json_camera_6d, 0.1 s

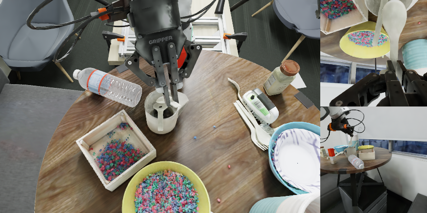R 19 -16 382, 19 92 35, 96 -25 12, 11. Camera 535, 0 -45 -89
{"arm": {"position": [0.019, -0.016, 0.382], "rotation": [-0.197, -0.318, 0.927, 0.962, -0.245, 0.120], "gripper": 0.011}}

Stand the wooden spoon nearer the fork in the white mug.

{"arm": {"position": [0.018, -0.014, 0.384], "rotation": [-0.196, -0.321, 0.926, 0.962, -0.244, 0.119], "gripper": 0.000}}
